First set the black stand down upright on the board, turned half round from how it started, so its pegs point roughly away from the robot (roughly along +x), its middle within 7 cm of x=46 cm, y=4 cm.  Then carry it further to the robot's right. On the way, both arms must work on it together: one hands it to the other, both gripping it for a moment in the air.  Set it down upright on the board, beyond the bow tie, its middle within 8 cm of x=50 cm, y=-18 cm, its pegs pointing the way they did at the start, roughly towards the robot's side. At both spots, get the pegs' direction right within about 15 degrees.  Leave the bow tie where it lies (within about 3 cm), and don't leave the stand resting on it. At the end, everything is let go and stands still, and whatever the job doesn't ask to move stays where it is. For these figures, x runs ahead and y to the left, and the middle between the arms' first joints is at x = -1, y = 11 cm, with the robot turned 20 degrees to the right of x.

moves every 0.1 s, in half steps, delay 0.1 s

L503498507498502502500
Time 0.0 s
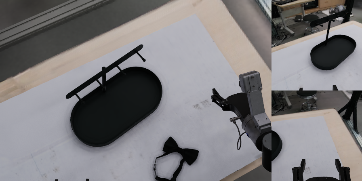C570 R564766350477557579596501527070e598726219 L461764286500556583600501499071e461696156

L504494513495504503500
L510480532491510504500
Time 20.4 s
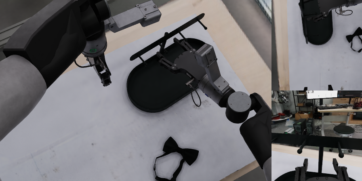C570 R526762376434518573575504566059e597722257 L480726344500600500550500413049e443631278

R560490432
R544492451
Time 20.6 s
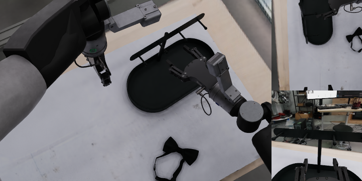C570 R532760369434518573575504566059e604723251 L480726344500600500550500413049e443631278

R529496467
R513496484
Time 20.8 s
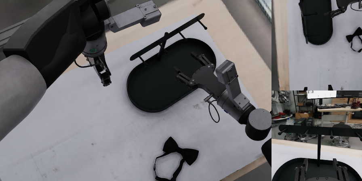C570 R535760366434518573575504566059e607722247 L480726344500600500550500413049e443631278

R507500495
hold
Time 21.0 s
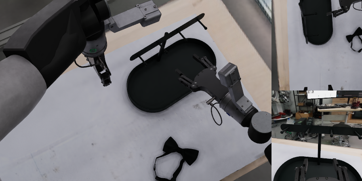C570 R535760365434519573575504566059e608722246 L480726344500600500550500413049e443631278

hold
hold
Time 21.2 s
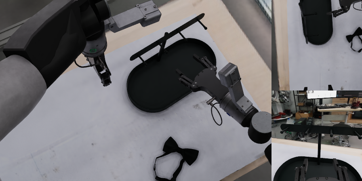C570 R535760365434519573575504566059e608722246 L480726344500600500550500413049e443631278

hold
hold
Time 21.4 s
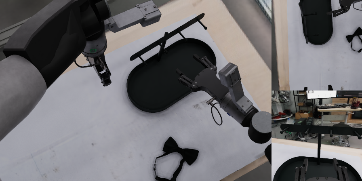C570 R536760365434519573575504566059e608722246 L480726344500600500550500413049e443631278

hold
hold
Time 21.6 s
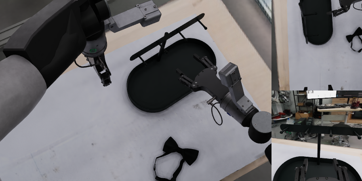C570 R536760365434519573575504566059e608722246 L480726344500600500550500413049e443631278

hold
hold
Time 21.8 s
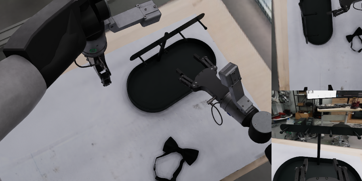C570 R536760365434519573575504566059e608722246 L480726344500600500550500413049e443631278

hold
hold
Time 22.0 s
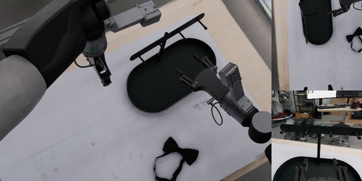C570 R536760365434519573575504566059e608722246 L480726344500600500550500413049e443631278

hold
hold
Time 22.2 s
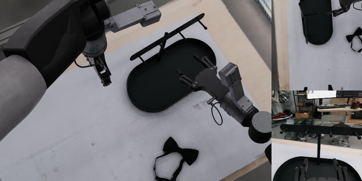C570 R536760365434519573575504566059e608722246 L480726344500600500550500413049e443631278

done
